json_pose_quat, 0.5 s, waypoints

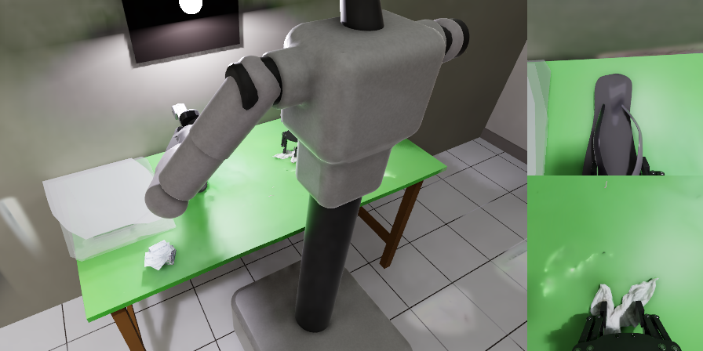R 405 -131 23, -22 35 -91, 83 55 1, 38. L 459 234 46, 44 0 -90, -2 -100 -1, 58. Camera -504 473 837, 67 -36 -65, -47 -88 1
{"right": {"position": [0.405, -0.131, 0.023], "rotation": [0.187, -0.462, -0.861, -0.105], "gripper": 0.038}, "left": {"position": [0.459, 0.234, 0.046], "rotation": [0.000, -0.975, 0.011, -0.223], "gripper": 0.058}}

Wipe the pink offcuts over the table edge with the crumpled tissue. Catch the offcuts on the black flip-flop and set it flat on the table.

{"right": {"position": [0.370, -0.067, 0.019], "rotation": [0.208, -0.422, -0.877, -0.099], "gripper": 0.037}, "left": {"position": [0.427, 0.233, 0.081], "rotation": [-0.003, -0.974, 0.011, -0.225], "gripper": 0.017}}
